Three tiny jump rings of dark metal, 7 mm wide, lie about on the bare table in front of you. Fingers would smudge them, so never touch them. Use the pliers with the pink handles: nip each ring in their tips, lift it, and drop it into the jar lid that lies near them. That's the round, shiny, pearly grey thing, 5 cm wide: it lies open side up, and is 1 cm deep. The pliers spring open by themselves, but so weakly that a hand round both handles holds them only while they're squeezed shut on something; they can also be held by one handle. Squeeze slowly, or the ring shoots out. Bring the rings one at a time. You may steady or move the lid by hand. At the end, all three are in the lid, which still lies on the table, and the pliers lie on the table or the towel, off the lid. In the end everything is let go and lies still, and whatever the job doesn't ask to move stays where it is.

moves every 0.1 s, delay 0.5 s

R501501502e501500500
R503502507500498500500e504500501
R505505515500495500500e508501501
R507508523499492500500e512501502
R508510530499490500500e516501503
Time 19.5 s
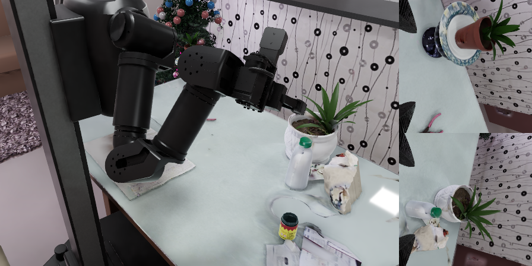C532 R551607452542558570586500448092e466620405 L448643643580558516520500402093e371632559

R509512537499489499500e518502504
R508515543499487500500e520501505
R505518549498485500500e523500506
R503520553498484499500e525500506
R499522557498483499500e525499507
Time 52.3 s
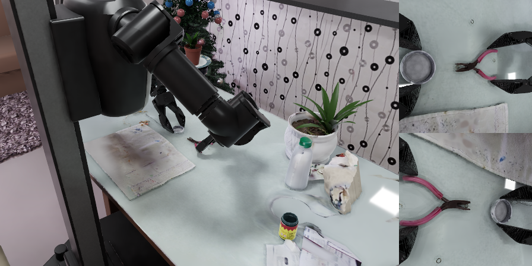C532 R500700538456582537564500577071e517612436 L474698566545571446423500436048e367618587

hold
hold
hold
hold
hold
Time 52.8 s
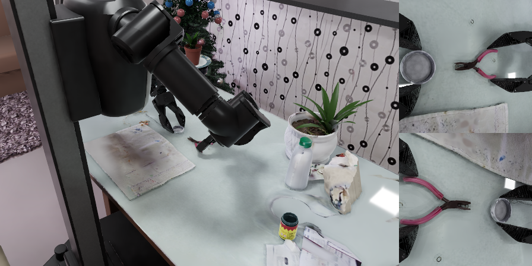C532 R500700538456582537564500577069e517612436 L474698566545571446423500436048e367618587

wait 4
R500499500
R500498500
R499494500
R497489501501501501500
R490490504504503503500
R484494505506505505500
R479498502506506506500
R480498503506506505500
R481498504506505505500
R481498504506504505500
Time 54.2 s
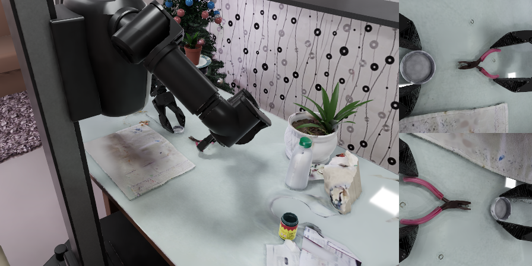C532 R501698538457581539566499575069e517612434 L474698566545571446423500436048e367618587

R484498504505504505500
R487498506503502503500
R490498508
R490497510
R490497509
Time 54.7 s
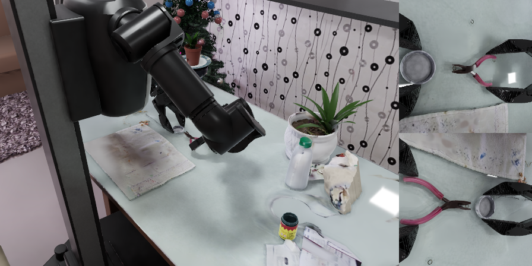C532 R494698540456574551574497568069e513613429 L474698566545571446423500436048e367618587

R490497509
R491497508
R492497507
R493498506
R493498507
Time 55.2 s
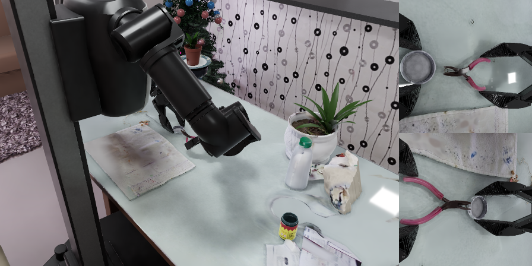C532 R490698542455571554576498565069e511615429 L474698566545571446423500436048e367618587

R493498506
R493498505
R494498505
R494498505
R495498505
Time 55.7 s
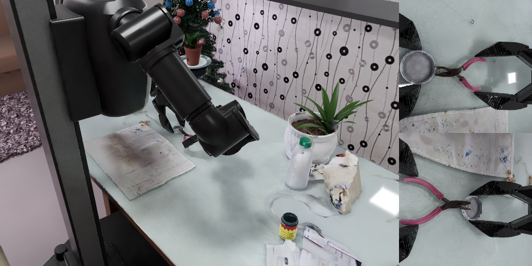C532 R488698545455571554576497565069e511616431 L474698566545571446423500436048e367618587

R495498504
R495498504
R495499503
R495499503
R495499503
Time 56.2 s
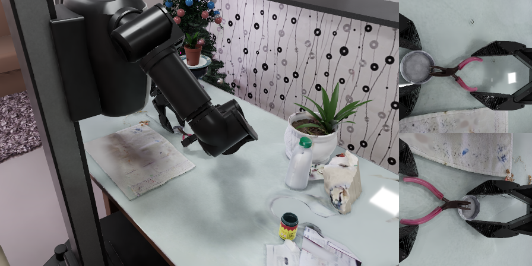C532 R486698547455571554576498565069e510617432 L474698566545571446423500436048e367618587

R494499504
R495500504
R495500503
R495499503
R495499503
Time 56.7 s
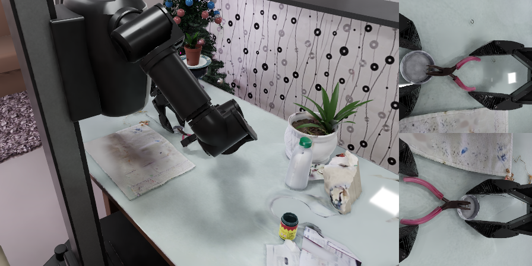C532 R486699547455571554576498565069e510618433 L474698566545571446423500436048e367618587

R496500502
R496501501
R496501501
R496501500
R496501500
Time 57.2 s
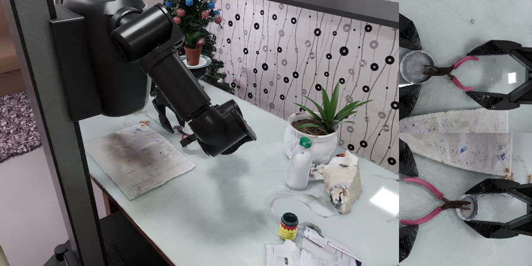C532 R485699548455571555576497565069e510618434 L474698566545571446423500436048e367618587

R496501500
R496501499
R497500499
R497500499
R497500499
R497500499
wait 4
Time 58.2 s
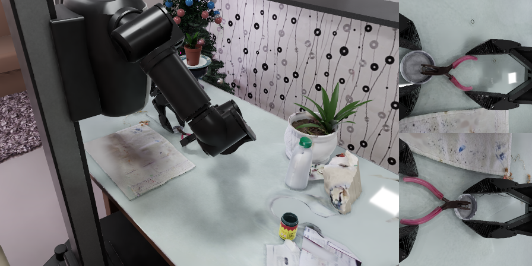C532 R485699549455570555575497566069e510619434 L474698566545571446423500436048e367618587

R500501500500501501514
R499502500
R500502502500500500506
R501500504
R501499504
R501500503501500500505
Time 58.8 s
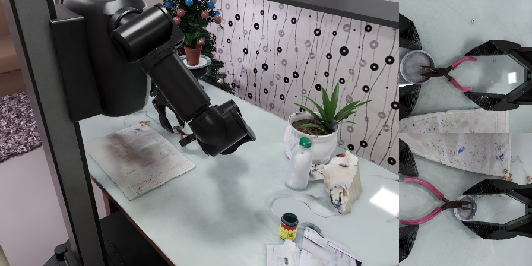C532 R484699549455570555575498566070e510619434 L474698566545571446423500436048e367618587

R501501503501500500505
R501502503
R501501502
R501501502500501499509
R500502502500501499509
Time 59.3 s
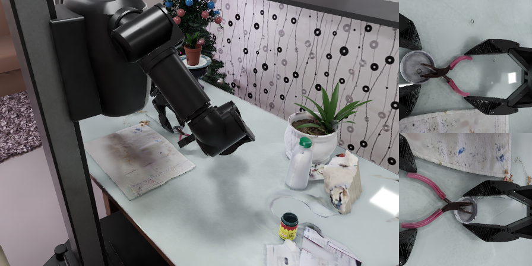C532 R484700549454570555575498566079e509619434 L474698566545571446423500436048e367618587

R500502502500500500507
R500502503
R501501503
R501500502
hold
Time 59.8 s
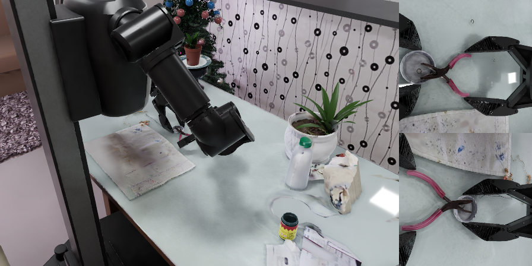C532 R483701550454570555576498565087e509619435 L474698566545571446423500436048e367618587

R502500501
hold
hold
hold
hold
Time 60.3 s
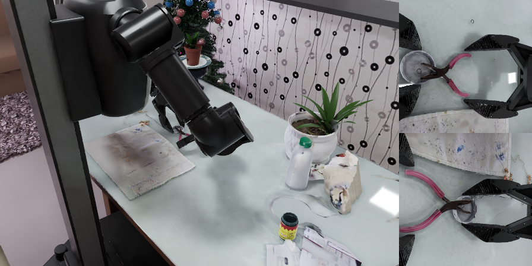C532 R483701550454570555576498565093e509620435 L474698566545571446423500436048e367618587

R502496500
R501492500
R500488499500501500500
R499485499501502502500
R499488497501504504478
R498492494499506504478
R497493494499505504482
R497492497501504504492
R498496496500505504476
R496497496500505504477
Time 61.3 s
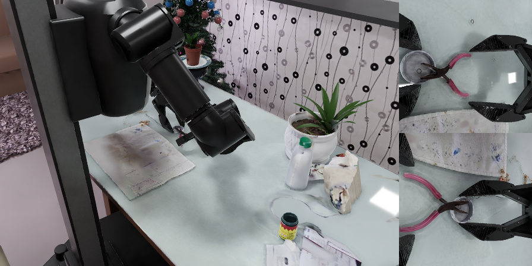C532 R483698549454570555577500564091e509619434 L474698566545571446423500436048e367618587

R495497497500504504482
R496497497500504503493
R497497498500504503500
R498497498500503503500
R499498499500502502482
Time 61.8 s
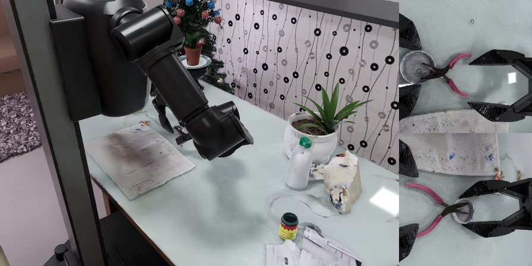C532 R482696546455568558582507557061e508618429 L474698566545571446423500436048e367618587

R499498499500502502482
R498498500501502502487
R498499500501503502495
R498499499500503502500
hold
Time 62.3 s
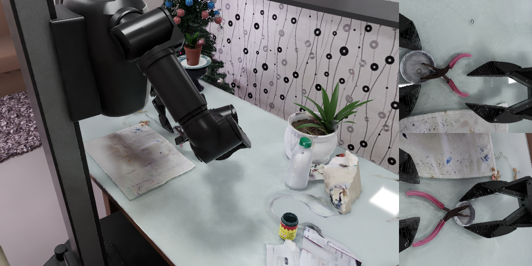C532 R480697544455566560585512552047e506618426 L474698566545571446423500436048e367618587

R499498500501501501500
R499498500501502502500
R499499500500502502500
R500499500500502501500
hold
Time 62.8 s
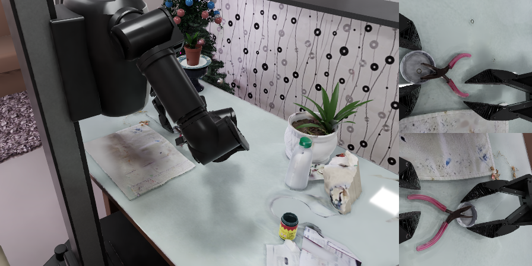C532 R479697543455565561586514548031e505619425 L474698566545571446423500436048e367618587

R499498501500501501494
R500499500500502501494
R499500500
R498500500
hold
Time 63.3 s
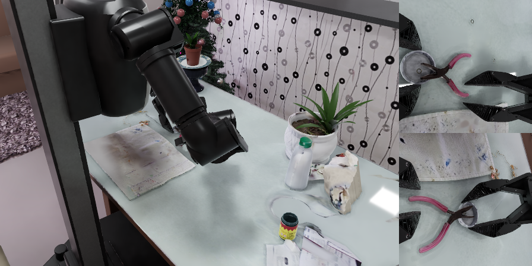C532 R478698543455565562587516546031e504619424 L474698566545571446423500436048e367618587

hold
R499500500500500501475
R499500500500500501475
R499500500500500501483
R499499500501500501492
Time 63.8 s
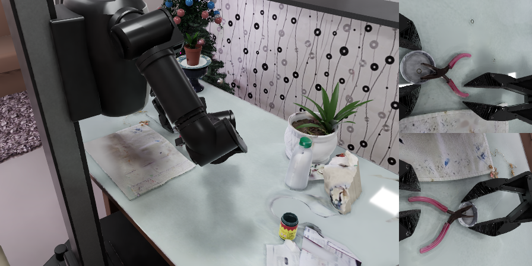C532 R478698543456565562588517545026e503619424 L474698566545571446423500436048e367618587

R499499500501500501492
R500500500500500500492
hold
hold
hold
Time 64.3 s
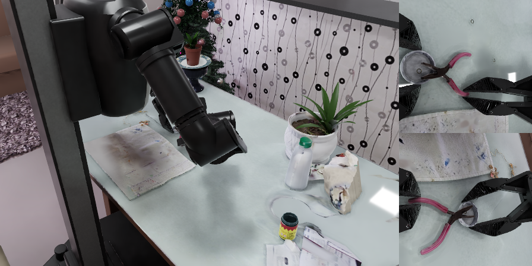C532 R478698543456564562588517545009e503619424 L474698566545571446423500436048e367618587

hold
R503495497
R505490494
R505490496
R505493495
R506495491
R508496489500501499492
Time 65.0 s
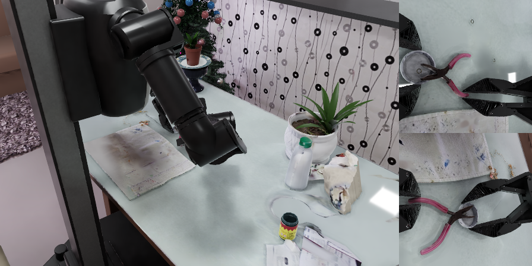C532 R477698542455564562588518545009e503619424 L474698566545571446423500436048e367618587

R507496489
R505496492
R506497492499501499492
R507498491499502498492
R509499491499502498492
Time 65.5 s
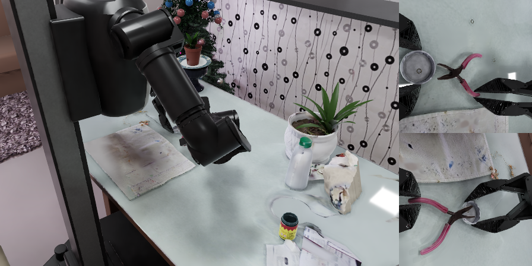C532 R481695538456565562588517544009e505616420 L474698566545571446423500436048e367618587

R509499490499502498492
R509498490499502497492
R509499489498502498492
R507499491499502498492
R509499492499502497492
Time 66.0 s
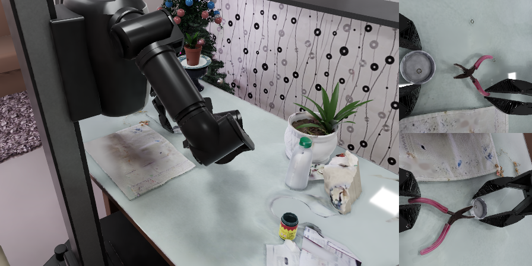C532 R485695533459567562589516542009e506612416 L474698566545571446423500436048e367618587

R508499490
R509498490499502498492
R509499489498502497492
R508498490499502497492
R509499491499502498492
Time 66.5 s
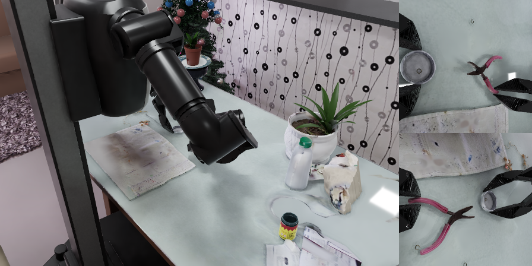C532 R490695528464570561591513538009e507608412 L474698566545571446423500436048e367618587

R509499490499502498492
R509499490499502497492
R509499490499502497492
R508499490498502498492
R509499490498502498492
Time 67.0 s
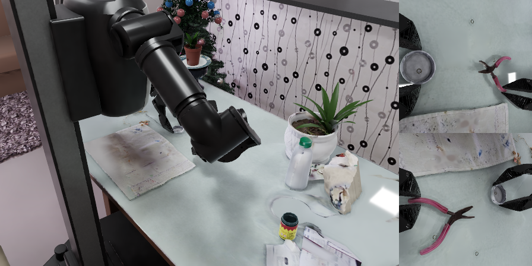C532 R495695522469574560593510535009e508604408 L474698566545571446423500436048e367618587

R508498492
R507499492499501498492
R507499493499501498492
R505499495500501498492
R505499496500501498492
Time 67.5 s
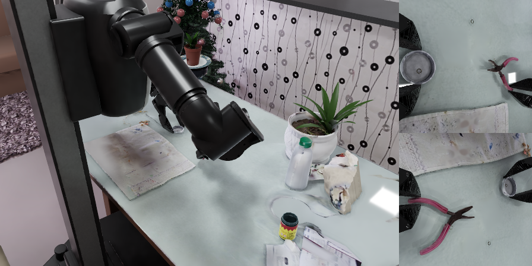C532 R500695516475577559595507531009e508600405 L474698566545571446423500436048e367618587

R503499495499501499492
R504498496
R504498496500501499492
R504499497
R502499497500501499492
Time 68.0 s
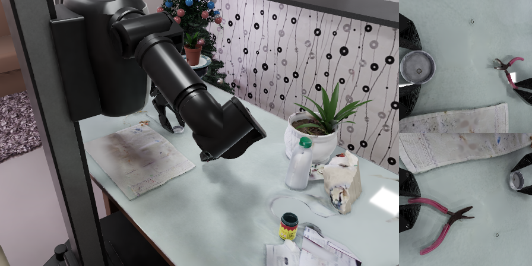C532 R504695512479579558595504529009e509597403 L474698566545571446423500436048e367618587

R503499497
R502499498
R502499499500501499492
R502499498
R501498498
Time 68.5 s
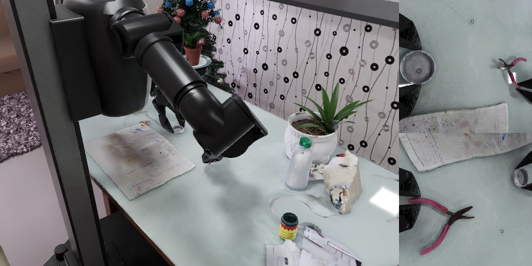C532 R506695510481580557596503528009e509595402 L474698566545571446423500436048e367618587

R501498499
R501499500500500499492
R501499500
R500500501
R500500502
